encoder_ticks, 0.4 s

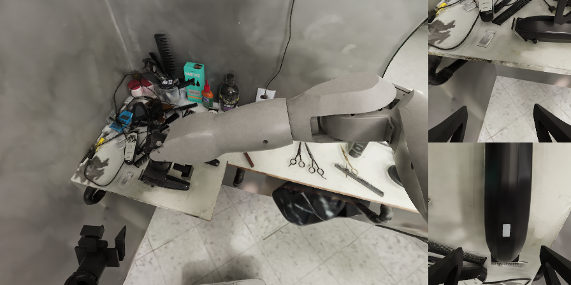R joints -78 -7 110 83 87 51 14, 504 213 69, 11 23 -97, -94 33 -3, 74. L joints -46 8 18 -127 5 22 18, 331 340 71, 86 -8 -51, -14 -99 -7, 64. Torso joints -39. Base. Head -5 56. Camera 166 55 726, 56 -5 -83, -9 -100 0
1161,1964,3303,2989,3033,2631,2212,74,1523,2136,2250,601,2104,2295,2249,64,-39,0,0,2048,1985,2685

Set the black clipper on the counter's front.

1207,1966,3297,2956,3081,2632,2191,75,1523,2136,2250,601,2104,2295,2249,64,-39,0,0,2048,1985,2685
